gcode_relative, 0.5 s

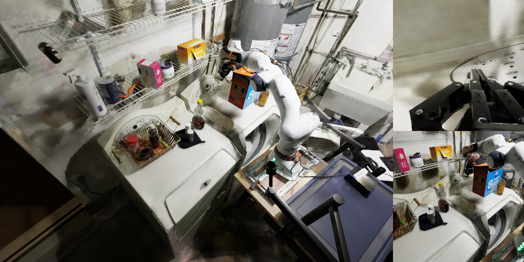R 777 -166 115, 11 13 -99, 3 99 14, 0. Camera -208 868 988, 53 -42 -74, -60 -80 2

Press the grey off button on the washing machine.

G91 G1 X-1.2 Y1.4 Z-10.9 A0.0 B0.0 C-0.1 S0.0
